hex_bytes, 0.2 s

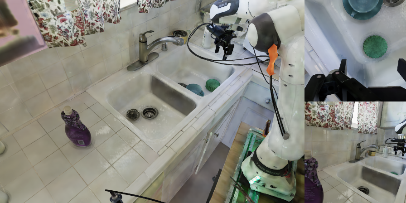R 399 656 981, -3 100 -8, -28 7 96, 82. Camera 761, 0 73 68, 100 0 0

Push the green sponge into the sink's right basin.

90B7F87738088297FD012
